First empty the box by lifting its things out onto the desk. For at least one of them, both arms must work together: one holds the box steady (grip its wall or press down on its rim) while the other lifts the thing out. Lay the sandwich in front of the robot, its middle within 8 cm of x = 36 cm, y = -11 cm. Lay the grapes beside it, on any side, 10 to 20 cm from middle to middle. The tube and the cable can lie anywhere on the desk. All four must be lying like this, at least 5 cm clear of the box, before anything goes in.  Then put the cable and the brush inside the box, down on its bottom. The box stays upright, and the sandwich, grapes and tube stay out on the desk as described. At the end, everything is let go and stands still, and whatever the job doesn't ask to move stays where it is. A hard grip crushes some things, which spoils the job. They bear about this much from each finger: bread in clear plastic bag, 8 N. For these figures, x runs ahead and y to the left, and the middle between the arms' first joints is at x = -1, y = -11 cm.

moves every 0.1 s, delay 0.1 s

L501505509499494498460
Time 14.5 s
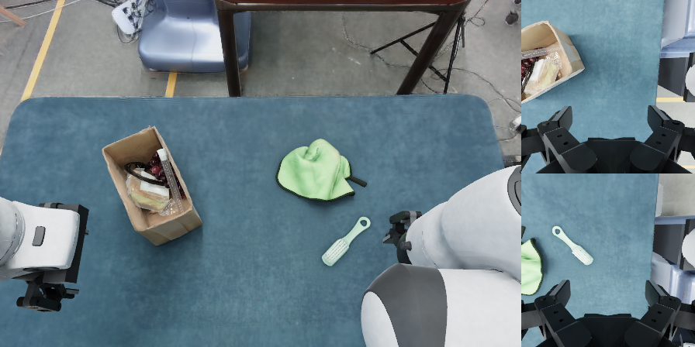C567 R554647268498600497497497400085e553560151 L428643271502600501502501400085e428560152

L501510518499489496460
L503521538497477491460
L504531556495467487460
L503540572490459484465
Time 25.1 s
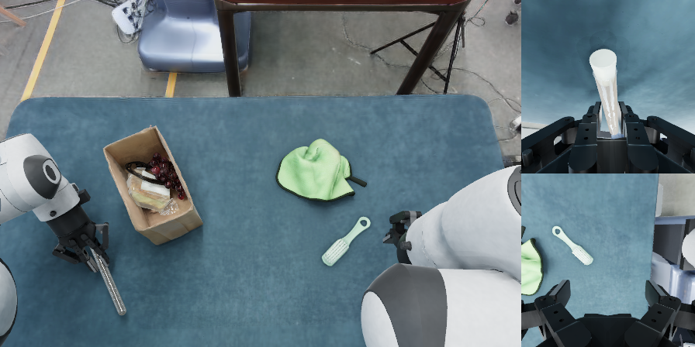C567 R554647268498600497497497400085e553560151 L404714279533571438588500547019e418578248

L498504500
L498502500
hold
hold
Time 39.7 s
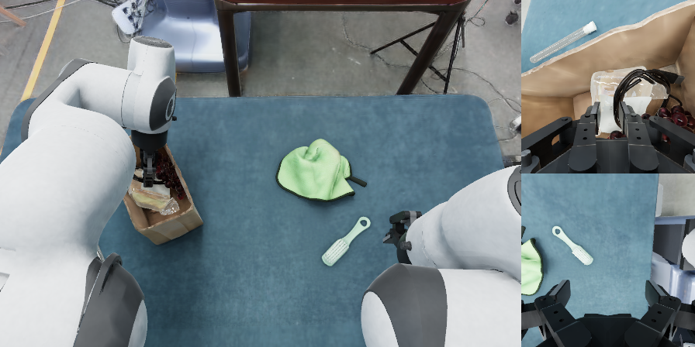C567 R554647268498600497497497400085e553560151 L433694327476586455475539589023e447582249

L500510501
L500509501
L500509501
L500508500
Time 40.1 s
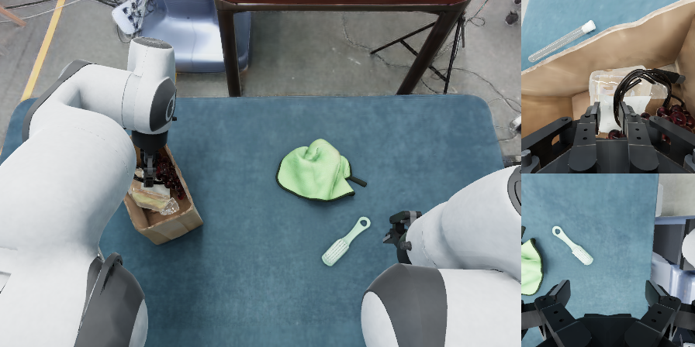C567 R554647268498600497497497400085e553560151 L433695327477587456475538589023e447583249

L500506499
L500505498
L499503498
L499503498
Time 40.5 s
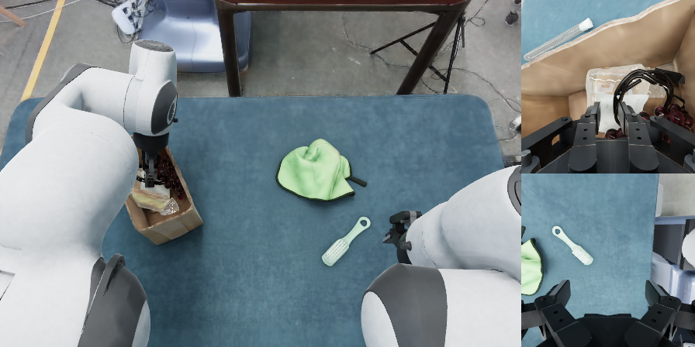C567 R554647268498600497497497400085e553560151 L433696327476587457474537589023e448583249

L499502498
hold
hold
hold
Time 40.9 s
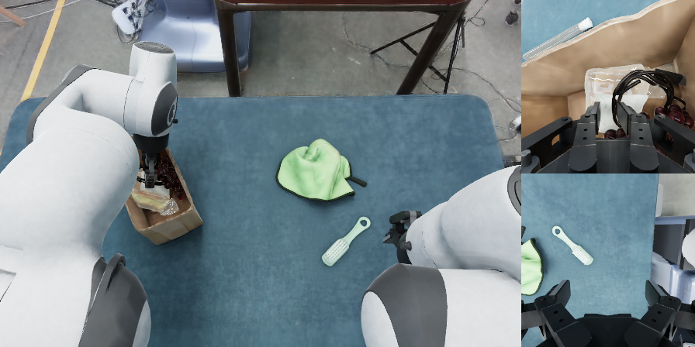C567 R554647268498600497497497400085e553560151 L433697327476587457474536589023e448583249

hold
L500498500
L501498501
L501497501
L501497501
L500491504500500500507
L500484507500500500507
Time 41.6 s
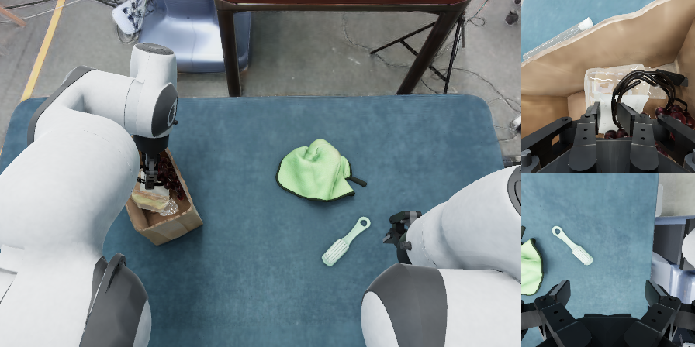C567 R554647268498600497497497400085e553560151 L433697327476587457474537589024e448583249

L500480508500500500505
L500477509
L501480507
L501484505e504500499
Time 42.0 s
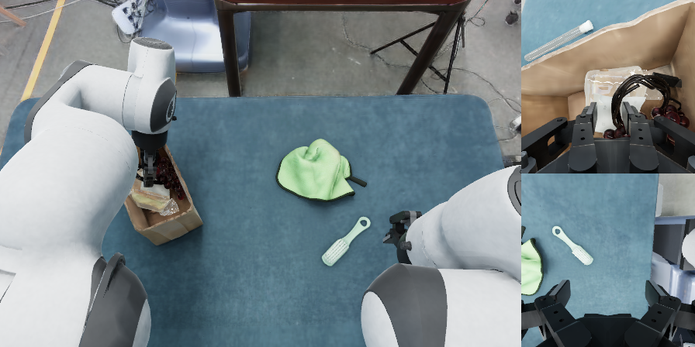C567 R554647268498600497497497400085e553560151 L432695328476587457473536589030e448583249

L501487504e504500499
L502489502
L503491502
L503492502
